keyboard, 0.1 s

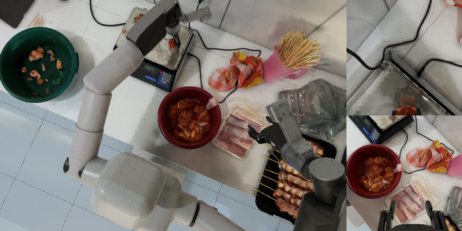R 272 670 54, -17 85 50, 90 -6 42, 55. L 16 937 456, 10 99 11, 33 7 -94, 36. Camera 1078, 0 99 12, 100 0 0

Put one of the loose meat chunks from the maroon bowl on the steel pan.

L> f3 x3
